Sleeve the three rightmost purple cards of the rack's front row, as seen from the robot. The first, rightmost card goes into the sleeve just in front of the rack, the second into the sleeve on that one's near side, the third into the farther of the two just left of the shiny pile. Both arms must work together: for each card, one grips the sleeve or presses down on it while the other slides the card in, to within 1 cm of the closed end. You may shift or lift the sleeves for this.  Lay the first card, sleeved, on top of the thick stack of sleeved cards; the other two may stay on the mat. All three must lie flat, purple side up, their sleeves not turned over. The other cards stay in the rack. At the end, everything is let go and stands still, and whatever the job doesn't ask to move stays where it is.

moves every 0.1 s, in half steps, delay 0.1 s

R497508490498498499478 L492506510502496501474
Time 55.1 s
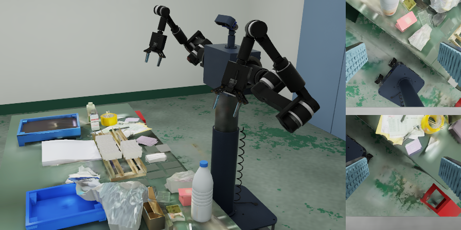C520 R466620815473596489415482550085 L552621582472596491415480549085

R499516478499494497478 L484516520504494499475
R496532458497488497485 L470528536508486501482
R492546442495484496500 L458536551512478502500
R487562419493478495505 L442550570516470502505
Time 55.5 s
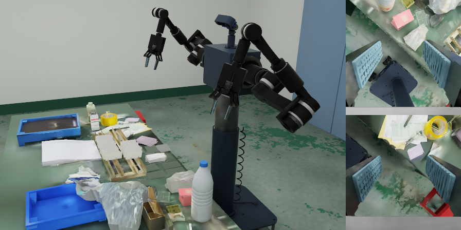C520 R464624809474596486412483545059 L547624586471596493411476538055

R485574401491472495500 L431562585521462501500
R482582391490472492500 L423570593523460502500
R482586387490472492500 L421572595524458504500
R484588388489470494500 L420572596524458504500
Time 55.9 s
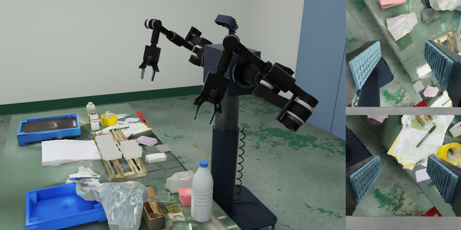C520 R460638790480595476406488531061 L533635601470595499405470508057

R484588386490470492500 L419572598523458502500
R482588385490470492500 L419570600522458504500
R485588384490470492500 L419572600524458504500
R487588384490470492500 L419572598524458504500
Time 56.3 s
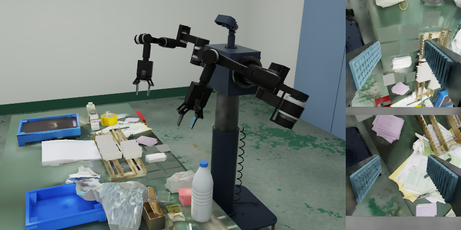C520 R453658762492593464400494507061 L512652625464593506412469463057

R487588384489470494500 L421572599524458504500
R485584384489472494500 L422572603524460504500
R486584386490470492500 L422572602523458502500
R491576397492472493500 L422572602523458502500
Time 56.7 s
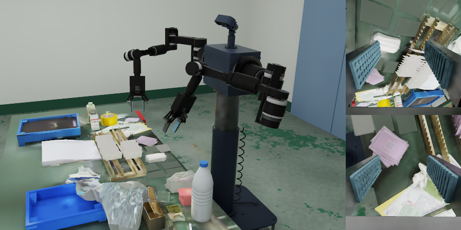C520 R448676738504590456401497485061 L494666645458590509434476429057

R492568405492478493500 L422572603524460504500
R497560422493482495500 L425570600522460504500
R504554437495486496500 L430568598520462503500
R509552457499492497500 L441560587518468504500
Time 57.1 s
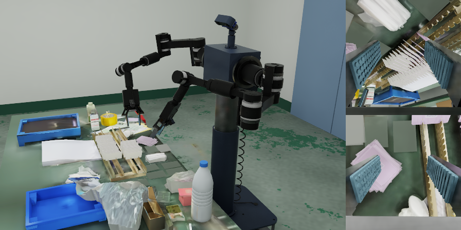C520 R445690720514587453405499470061 L475681665451587509464490407057

R513550471 L451554576516474504500
R511536483 L462552558510484502500
R508522490 L472552547506492500500
R506510496 L481550536
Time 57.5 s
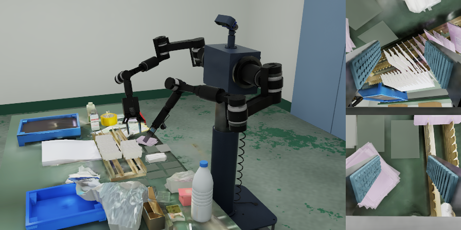C520 R446699714515587453405500468061 L464692678447585509482499402057

R505502498 L486550531
R504498499 L494536523
R504498499 L498522516
L502512511
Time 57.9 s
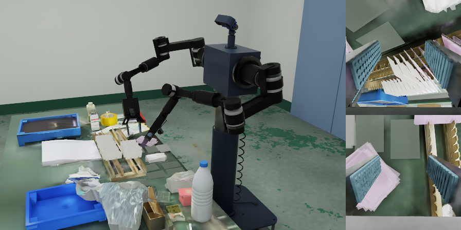C520 R446700714515587453405500468061 L461700683447584509483499401057

R504500499 L504504506
L504502506
L504502506
L505502504
L505502504
L503502503
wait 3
R500500500506500502460
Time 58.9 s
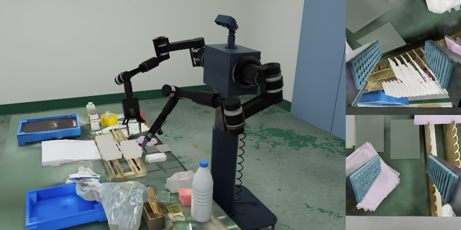C520 R446700714515587453405500468061 L461701683447585509483500401057

R498500499513500505460
R501502496518498509460
R502506494522498510474
R502506494523498508494
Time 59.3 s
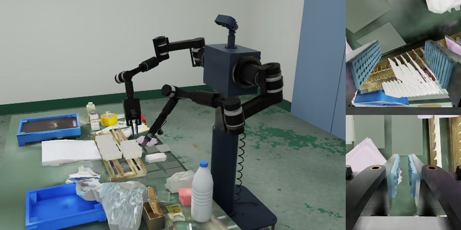C520 R447702714513592463405500468007 L461701683447585509483500401057

R502506494523498508500
R505508493523498508505
R505508493521498508505
R503518492513498505505
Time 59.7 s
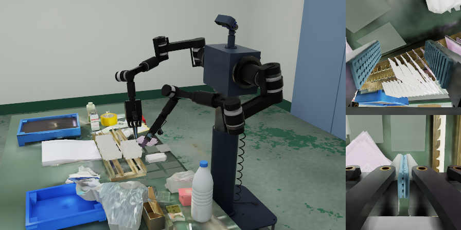C520 R448703713507598480406500467000 L461701683447585509483500401057

R503530492506498502505
R502536494502500501505
R499538497500500500505
R501532498501500498505 L503502492
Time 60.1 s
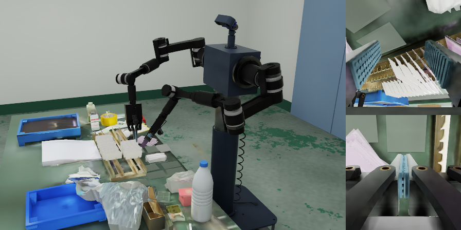C520 R447707712505599484406499467000 L461701683447585509483500401057

R502528501501500498505 L505502485
R503516491500500500505 L508504479
R507508481500502500505 L509504476
R510502472500500500505 L508504479
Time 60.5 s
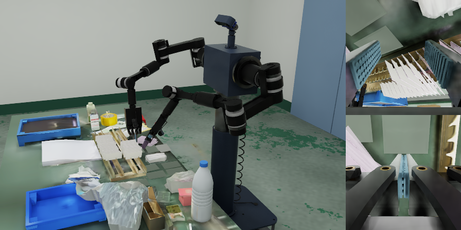C520 R447713710505599484406500467000 L462702680447585509483500401057

R512500468500500500505 L506502483
R514498467500500500505 L503500492
R512500468500500500505
R510500472500500500505
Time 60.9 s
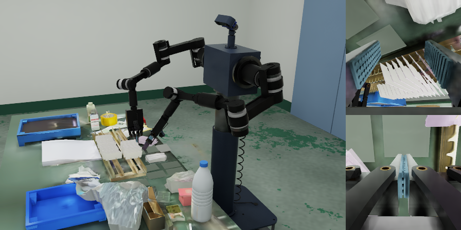C520 R450713704505599484406500467000 L463702678447585509483500401057

R508500477500500500505
R501488496500500500505
R495476513500500500505
R493462531500500500505
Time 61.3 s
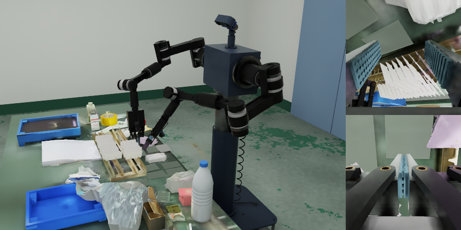C520 R452713701506599484406500466000 L463702678447585509483500401057

R494450545500500500505
R497452544498502499540
R499458538497506497540
R499472525496516488540
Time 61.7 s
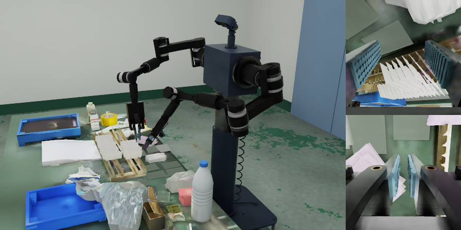C520 R451703709507598483405501468020 L463702678447585509483500401057

R498486512492524482533
R501492503487536472522
R501492498483546464512
R499488497481552459500
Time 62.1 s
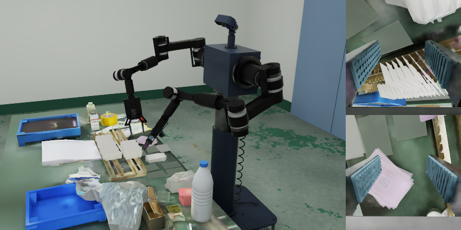C520 R451699711518594473402516489061 L463702678447585509483500401057

R497486497480556456500
R496486499480556456500
R498486499478556456500
R496488499478556456500
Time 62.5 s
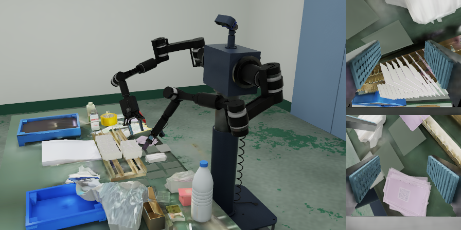C520 R450696710530582452412544520061 L463702678447585509483500401057

R496488501480556456500
R496488501481554459500
R494490500481554459500
R495490502483546464500
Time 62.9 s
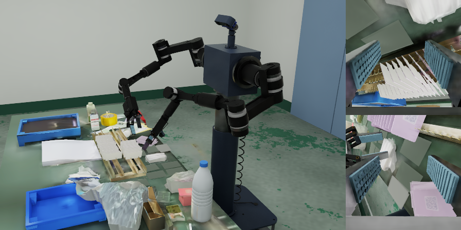C520 R450692709528562427446573541061 L463702678447585509483500401057

R497492501485538471500
R497500497489528477500
R498504493494520483500
R499516478497512490500
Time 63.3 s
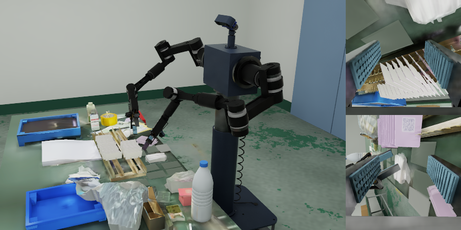C520 R449691708517548414477587544061 L463702678447585509483500401057

R502526467497506497500
R503522469
R503514480
R502506490
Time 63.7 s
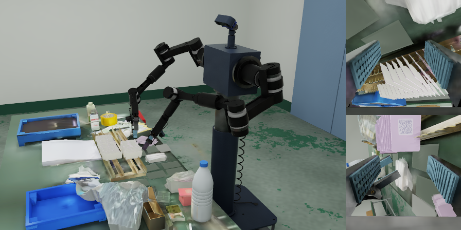C520 R449695703514545412484589543061 L463702678447585509483500401057

hold
hold
hold
R499506491 L498502499500500500460
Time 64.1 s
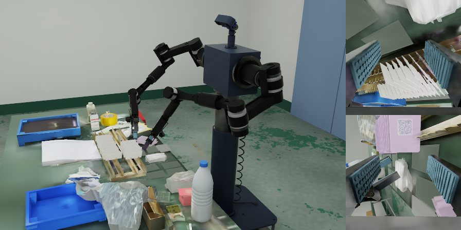C520 R449695702514545412484589543061 L463702678447585509483500401057

R499510480498498499500 L497504501500500500460
R497516463 L497504501500500500460
R494524451496498501500 L497502501500500500479
R501520456 L498504499
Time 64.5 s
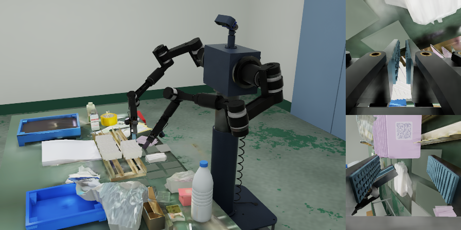C520 R448698696514544411483589542061 L463703678447585509483500401004

R503516467 L496506501500500500506
R502510477 L496506501500500500506
R504506484 L496504501500500500506
R503504491500500500485 L496508501500500500506
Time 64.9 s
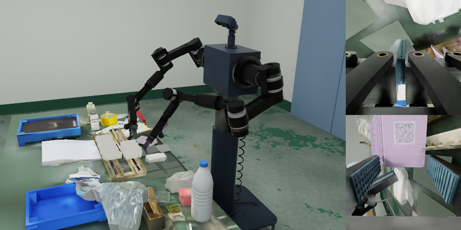C520 R448701690515543411483590541061 L462704678448585509483500401000

R501502496500500500485 L494512500500500500506
R500500500500500500489 L493520502500500500506
R500500500500500500495 L490524503500500500506
R500500500500500500495 L490524503500500500506
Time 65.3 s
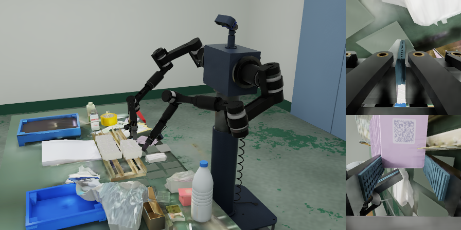C520 R448702689515543411483590541053 L461707678447585509483500401000

R500500500500502500495 L493522502500500500506
R499488497500500500505 L493520502500500500506
R496476494 L493518502500500500506
R497468497 L496512501500500500506
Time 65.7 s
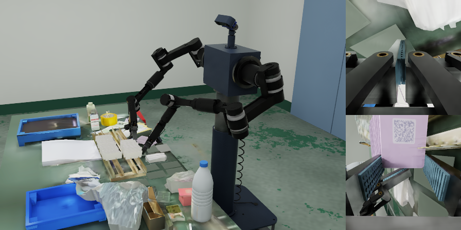C520 R448701689514543411484590541053 L459712678447585509483500401000

R499464502 L498506499500500500506
R495468519501498503500 L500504500500500500506
R489472536502498505500 L499504502500500500506
R491484535507488509500 L499504502500500500506
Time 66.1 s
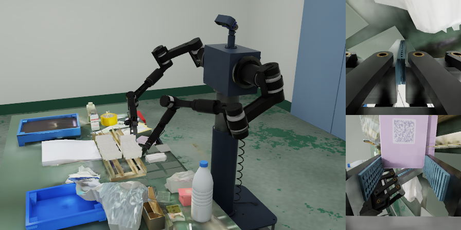C520 R448694691516544411482590541053 L459713678447585509483500401000

R494496528512478515500 L500502500500500500506
R497504525518466526500 L500502500500500500506
R501508532526454535500 L500502500500500500506
R501510539532444541500 L500500500500500500506
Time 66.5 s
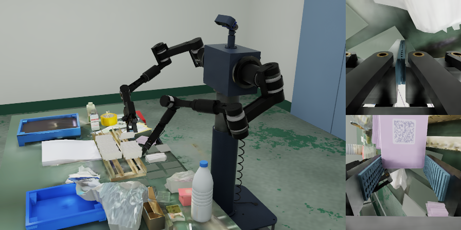C520 R447694698524554419466583545053 L459713678447585509482499402000

R501510539535438543500 L500500500500500500506
R499510538535438545500 L500502500500500500506
R501510537533438544500 L500502500500500500506
R501510539535438545500 L499502502500500500506
